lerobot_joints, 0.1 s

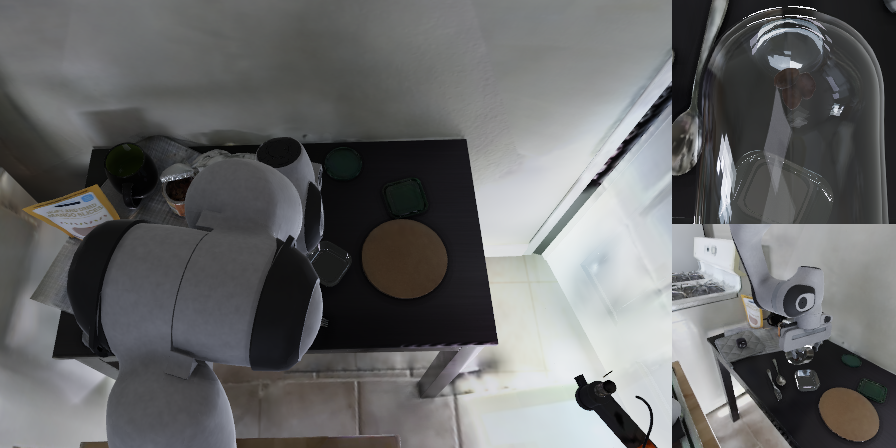R joints -17 19 5 -138 -18 155 -32, 478 -107 122, -4 -10 -99, 98 -17 -2, 73. Camera 13 -170 1126, 44 0 -90, 0 -100 0
{"j1.pos": -17.3, "j2.pos": 19.1, "j3.pos": 4.5, "j4.pos": -137.6, "j5.pos": -17.5, "j6.pos": 154.6, "j7.pos": -32.2, "grip.pos": 93}

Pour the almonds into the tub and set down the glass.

{"j1.pos": -33.6, "j2.pos": 18.6, "j3.pos": 17.6, "j4.pos": -140.3, "j5.pos": 5.8, "j6.pos": 156.5, "j7.pos": -57.0, "grip.pos": 80}
